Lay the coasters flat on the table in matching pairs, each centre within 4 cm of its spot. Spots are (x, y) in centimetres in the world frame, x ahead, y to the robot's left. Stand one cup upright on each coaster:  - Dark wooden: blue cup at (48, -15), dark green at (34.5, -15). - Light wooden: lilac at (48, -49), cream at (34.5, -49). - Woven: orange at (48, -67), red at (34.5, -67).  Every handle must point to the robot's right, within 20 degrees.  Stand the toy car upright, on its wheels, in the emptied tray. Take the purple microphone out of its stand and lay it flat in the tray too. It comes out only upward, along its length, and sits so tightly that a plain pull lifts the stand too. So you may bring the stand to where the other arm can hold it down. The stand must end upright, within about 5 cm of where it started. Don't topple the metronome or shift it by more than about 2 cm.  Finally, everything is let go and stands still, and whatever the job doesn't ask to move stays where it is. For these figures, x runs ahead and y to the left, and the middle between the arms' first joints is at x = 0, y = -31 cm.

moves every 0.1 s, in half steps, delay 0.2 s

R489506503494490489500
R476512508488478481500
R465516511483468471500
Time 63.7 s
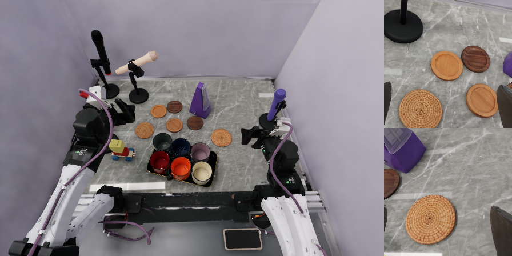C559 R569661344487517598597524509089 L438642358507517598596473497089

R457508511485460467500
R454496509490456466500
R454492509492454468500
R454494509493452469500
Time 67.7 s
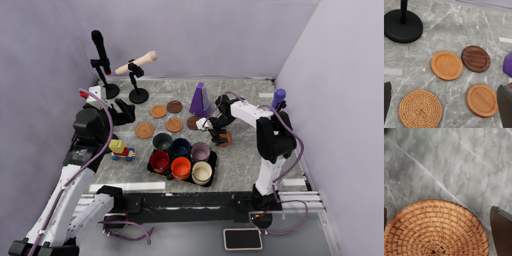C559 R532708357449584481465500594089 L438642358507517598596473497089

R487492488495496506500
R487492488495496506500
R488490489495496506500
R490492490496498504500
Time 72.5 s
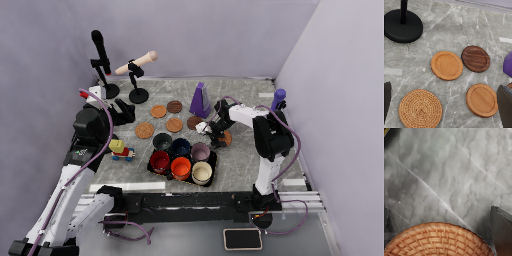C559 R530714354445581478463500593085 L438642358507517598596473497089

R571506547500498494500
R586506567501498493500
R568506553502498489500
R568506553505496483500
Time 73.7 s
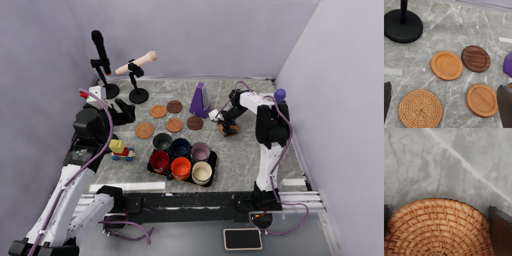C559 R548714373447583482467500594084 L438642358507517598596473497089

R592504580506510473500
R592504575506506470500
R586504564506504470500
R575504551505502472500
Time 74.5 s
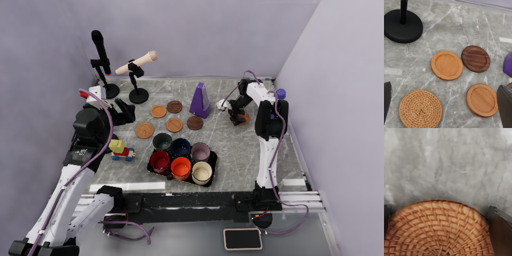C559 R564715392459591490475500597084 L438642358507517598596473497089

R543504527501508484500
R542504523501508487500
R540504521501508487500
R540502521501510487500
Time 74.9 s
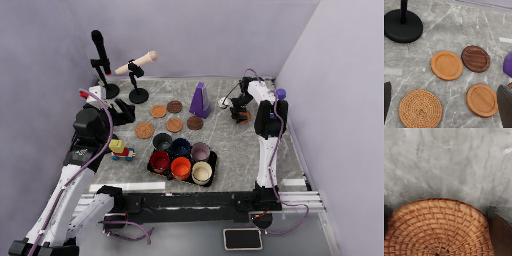C559 R567715395461592491477500597084 L438642358507517598596473497089

R540502521501510487500
R534504516500508489500
R530502512500506489500
R527502509501504490500
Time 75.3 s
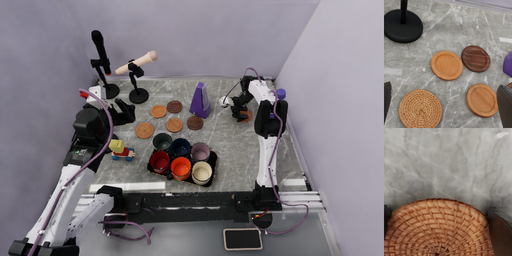C559 R569715397463592493480500598084 L438642358507517598596473497089

R527502506500504492500
R526502508500504492500
R526502508500504492500
R526502508500504492500
R523502505500504492500
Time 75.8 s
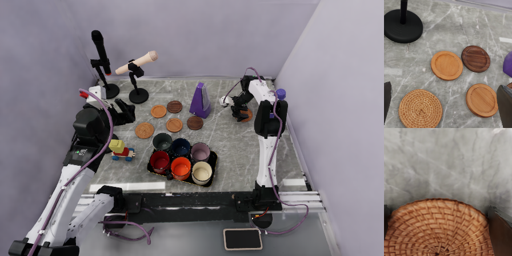C559 R569715398463593493480500598084 L438642358507517598596473497089

R518502501500504494500
R511502500
R511502500
R511502500
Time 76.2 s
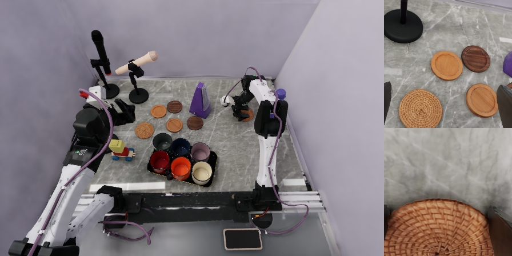C559 R570715398464593493481500598084 L438642358507517598596473497089

R504500498498502496505
R497496500500502497505
R490490499501500496500
R481482496503498497500
R476442497510496498500
R474402495520496499500
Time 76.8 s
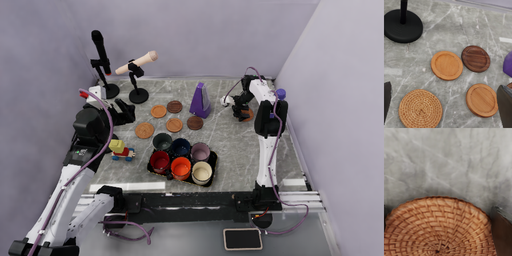C559 R571715398465594493481500598088 L438642358507517598596473497089

R467382491520500499500
R456364489520502502500
R433364481519512504500
R418382462511520505500
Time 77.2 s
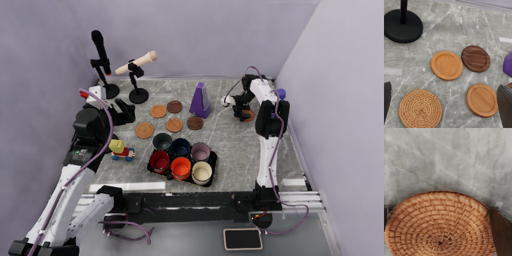C559 R571708398468595497482497598088 L438642358507517598596473497089

R408404444506528508500
R403422437506534508500
R411434446507534510500
R411442452512536511500
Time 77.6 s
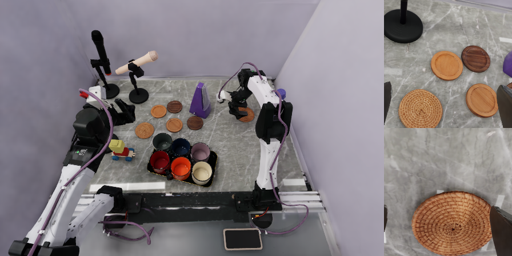C559 R561699390469595499492498600088 L438642358507517598596473497089

R409446456513536512500
R412450456513534512500
R405446461515532514500
R403446464516532515500
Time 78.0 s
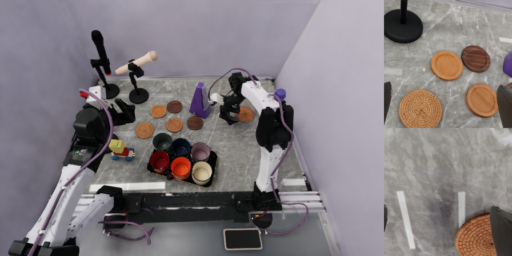C559 R551697380469595503508500600088 L438642358507517598596473497089

R404448465515530514500
R399448471515530516500
R395448478515532516500
R399450482515530516500
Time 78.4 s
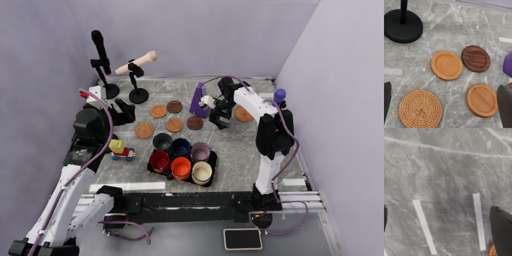C559 R539696374468594508521499598088 L438642358507517598596473497089

R395450489515532516500
R392448498516532518500
R394448505515532519500
R390450521516534521500
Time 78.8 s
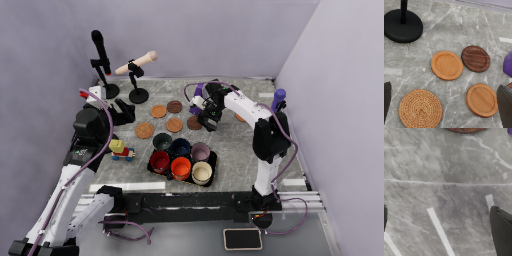C559 R526695371468594514535498594088 L438642358507517598596473497089

R387452536518534522500
R390464542516534521500
R390476542515532519500
R390478545515534519500
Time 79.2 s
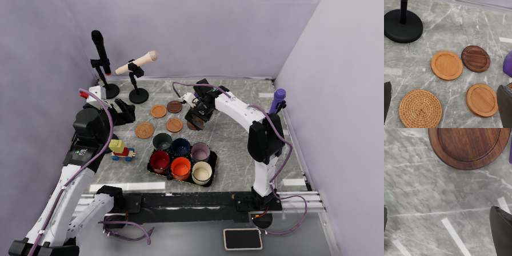C559 R514693373467592522549496587088 L438642358507517598596473497089

R394476546516532521500
R394480549518532522500
R394482549518532522500
R396484550518530522500
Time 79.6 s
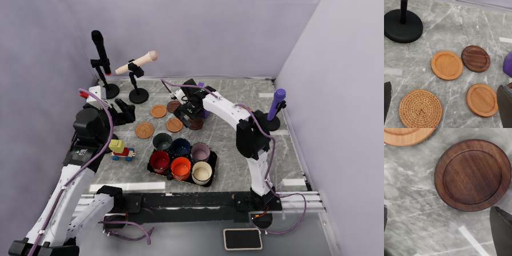C559 R502696378469590529562496579088 L438642358507517598596473497089

R394490549519530523500
R398496544519530523500
R405496540519528523500
R422482534518522522500
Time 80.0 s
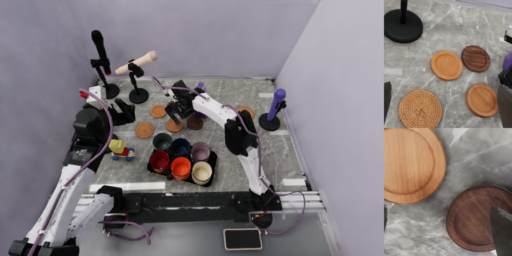C559 R491702385470588536573496568088 L438642358507517598596473497089

R430478528518516522500
R437474526518514522500
R437474526519512521500
R438476522518508519500
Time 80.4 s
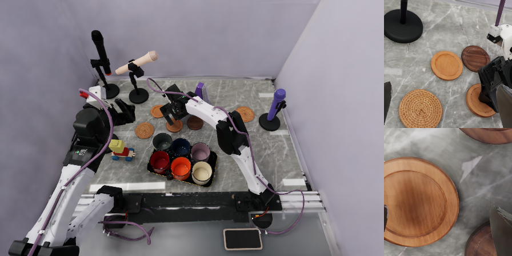C559 R486708388472587541580497560088 L438642358507517598596473497089

R440474518516506518500
R444466516516504518500
R448462514516502518500
R451464512516500518500
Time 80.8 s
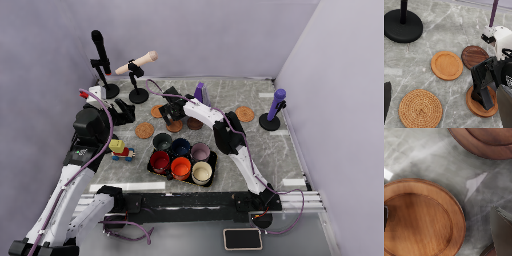C559 R483712389473586544583498556088 L438643358507517598596473497089

R454468509516498515500
R456476506515498514500
R460480501512498511500
R465482497509498511500
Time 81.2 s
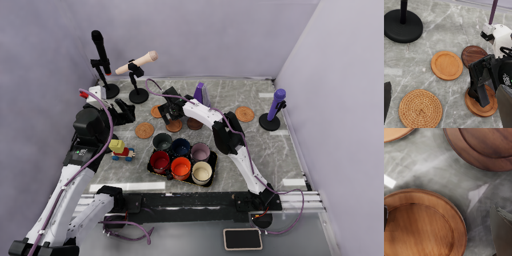C559 R481711391471584547584499554088 L438643358507517598596473497089

R466480495509498511500
R467478497509496508500
R469478495509496508500
R470478494507496507500
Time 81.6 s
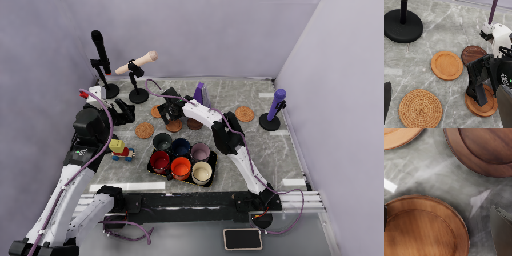C559 R481712392470583548584499554088 L438643358507517598596473497089

R473478494507496507500
R479478496506498505500
R490480502506500505500
R499480507
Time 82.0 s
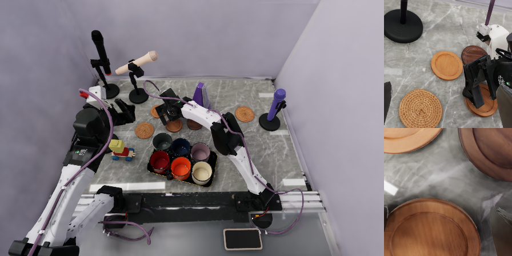C559 R477712390468582548583499556088 L438643358507517598596473497089

R502482507
R502476507
R502474507
R500476506
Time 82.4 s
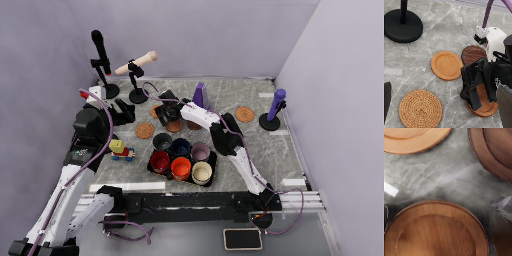C559 R477712390468581549583500555088 L438643358507517598596473497089

R499478504
R500482503
R500492503
hold
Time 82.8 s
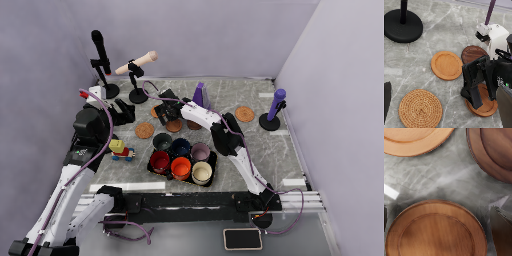C559 R476710390467580550583500555088 L438643358507517598596473497089

R500504500
R500504500
R500504500
R500504500
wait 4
R494508503499498499495
R489510506499498499495
R490516507
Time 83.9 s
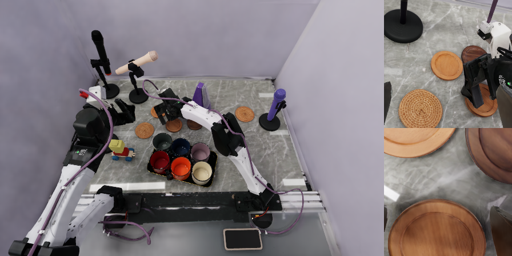C559 R476709390467580550583500555088 L438643358507517598596473497089

R496534502496498496500
R505560491491498492500
R507570490491498492500
R508568488491498492500
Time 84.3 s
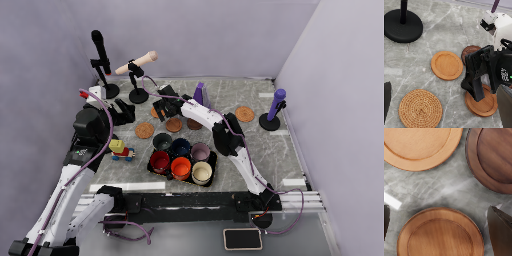C559 R474705393464577553583501555084 L438643358507517598596473497089

R509568487491498492500
R514570483493498493500
R515570478493498493500
R518562475494498495500
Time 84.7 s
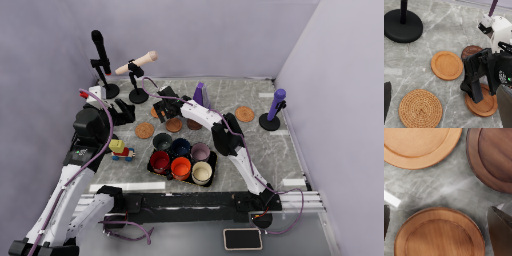C559 R475707392465578552583500555084 L438643358507517598596473497089

R512536478
R507514487
R509510484
R513512480
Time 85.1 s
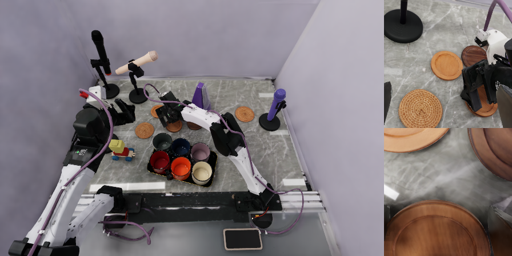C559 R477714390466580550583500555084 L438643358507517598596473497089

R516512474
R516512474
R512510478
R507510484
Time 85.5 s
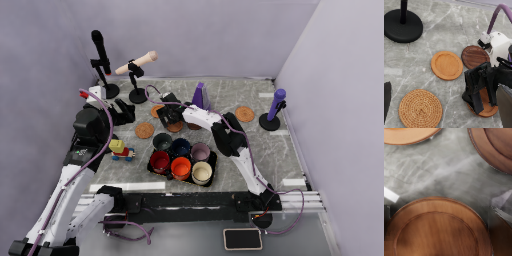C559 R479714388466579551583500555084 L438643358507517598596473497089

R505510486
R505510486
R505510486
R504510487
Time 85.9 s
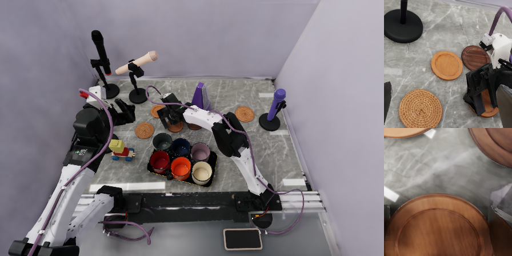C559 R479714388466579551583500555084 L438643358507517598596473497089

R502510489
R501510490
R501510490
R501510490
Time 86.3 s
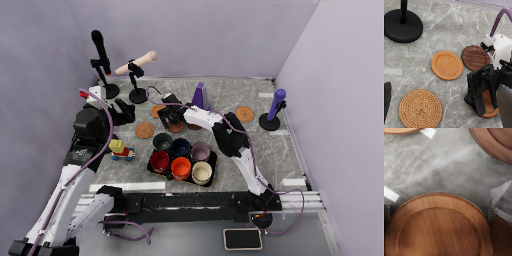C559 R479714387466579551583500555084 L438643358507517598596473497089

R501510493
R501510493
R501510493
R501510493
R501508493
R501508493
R503508494
R501508496
R503508497496500499486
R501508499497500497486
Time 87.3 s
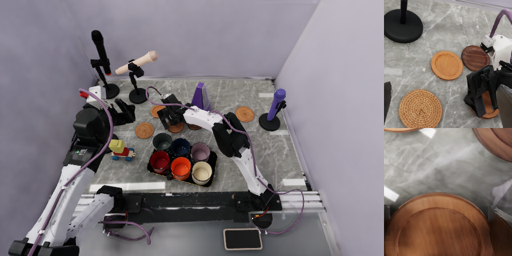C559 R479714387466579551583500555084 L438643358507517598596473497089

R503508500497500497487
R503508500497500497489
R504508498497500497489
R504510498497500497490
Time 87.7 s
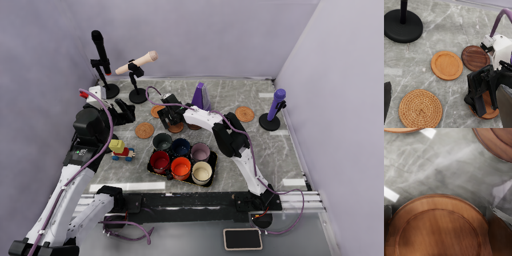C559 R479714387466579551583500555081 L438643358507517598596473497089

R504508498
R504510498
R504508498
R504508498
R504508498
R504508498
R503508500
R503508500
R501508501
R501508501
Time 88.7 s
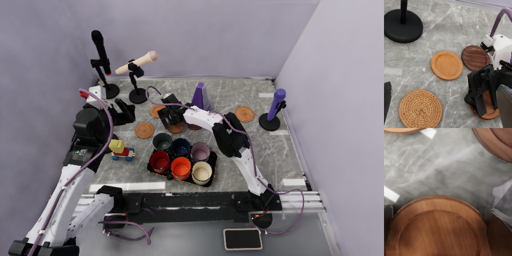C559 R479713387466579551583500555079 L438643358507517598596473497089

R501508501
R501510501
R501510501
R501510501
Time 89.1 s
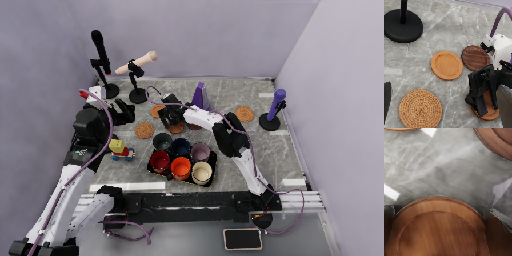C559 R479713386466580550583500555078 L438643358507517598596473497089

R501510501
R501506501499500499514
R501502501499500499512
R501488501499500499510
R502470504
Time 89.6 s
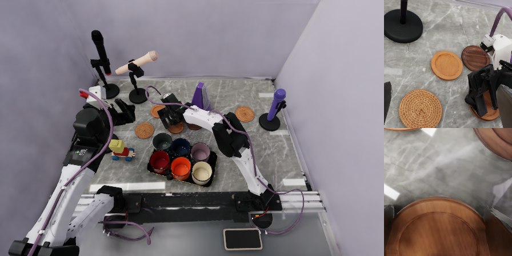C559 R479714386466580549583500556088 L438643358507517598596473497089

R499452510
R494434519
R485438530507502507500
R479442537512502511500
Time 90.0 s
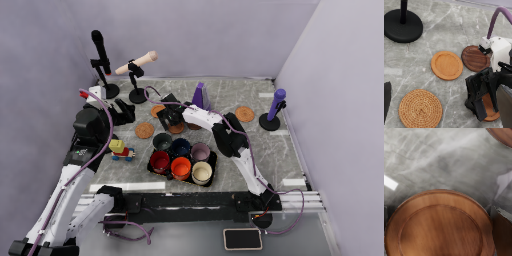C559 R481714384470584545583499556089 L438643358507517598596473497089

R476450540513502512500
R474458542513502512500
R477460542515502514500
R480460539516502515500
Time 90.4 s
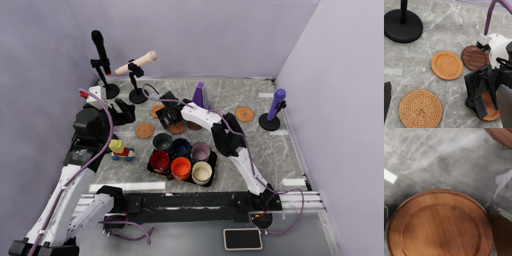C559 R480714385472585544583499556089 L438643358507517598596473497089

R483456536516502515500
R481456535516502515500
R481456535516502515500
R481456535516502515500
R483456536516502515500
R483456536516502515500
R480456533516502515500
R480458528515502514500
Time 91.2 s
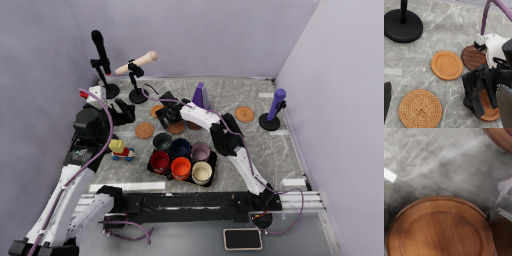C559 R479714386471585544583499556089 L438643358507517598596473497089

R484462523512500511500
R489466517510500510500
R493470513507500507500
R496472510506500505500
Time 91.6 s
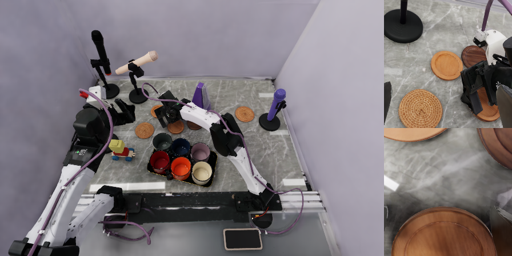C559 R477712388468582547583500556089 L438643358507517598596473497089

R502478504
R503478503
R503482503
R504492501
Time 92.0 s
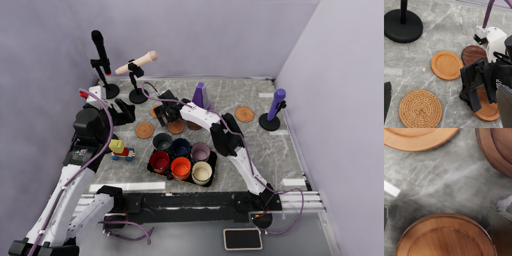C559 R476710389466580549583500556089 L438643358507517598596473497089

R504504498
R504512496
R504512496
R501512496
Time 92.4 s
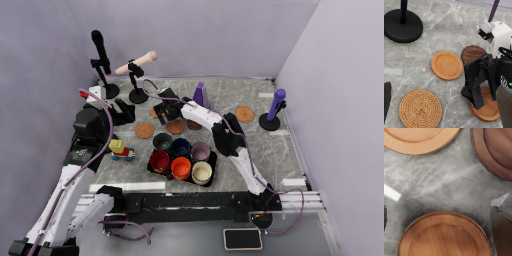C559 R476708389465579550583501556089 L438643358507517598596473497089

R501512496
R501512496
R503512497
R503512497
R503512497
R510518493497500497495
R517524491498500496495
R515526492
R507510501
R496492510506502505500
R497496509504502504500
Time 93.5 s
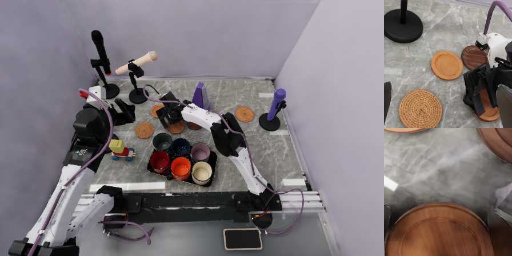C559 R479714387468582547582500557084 L438643358507517598596473497089

R500500506
R503506500
R507508496
R510512490
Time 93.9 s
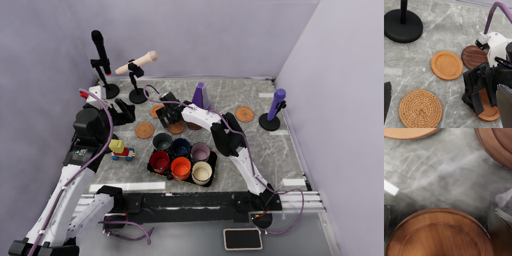C559 R478714388467581548582500557084 L438643358507517598596473497089

R515514484
R518514481
R519514480
R518514478
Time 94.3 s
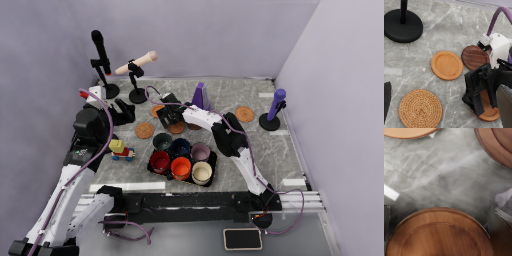C559 R479714387465579550582500557084 L438643358507517598596473497089

R518514475496502496500
R520514472496502496500
R519514474496502496500
R512514478496502496500
